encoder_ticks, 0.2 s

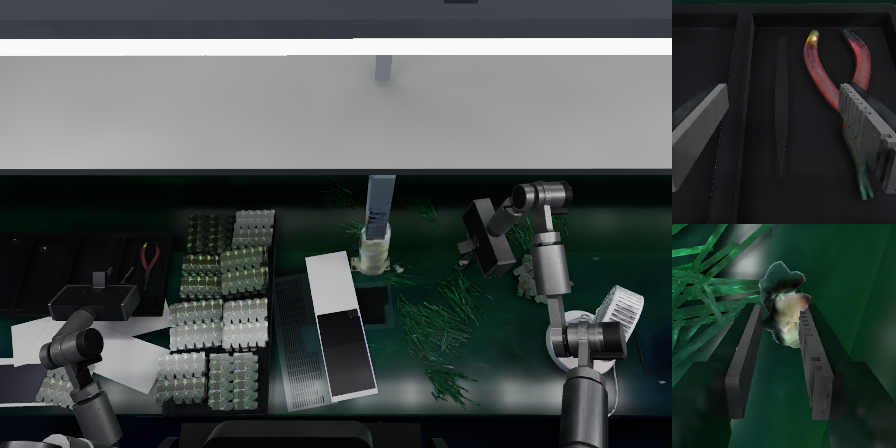R joints 158 -67 -119 -48 46 110 -94, 502 -360 54, -3 13 -99, 98 21 0, 16. L joints -85 -99 72 -127 -11 70 21, 474 487 64, 79 0 -61, 0 -100 0, 51. Camera 32 -43 1169, 46 0 -89, 0 -100 0
3848,1280,690,1497,2572,3296,976,16,1078,922,2868,605,1922,2847,2289,51

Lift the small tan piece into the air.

3845,1285,695,1481,2573,3307,985,0,1074,923,2869,598,1925,2856,2286,52
